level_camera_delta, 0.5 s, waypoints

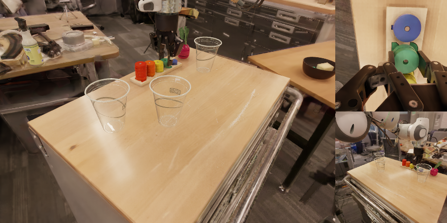R 3 316 700, 0 100 0, 78 1 -62, 37. Camera 348, 2 62 79, 100 -4 0

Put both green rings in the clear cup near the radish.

R531391497500500499463
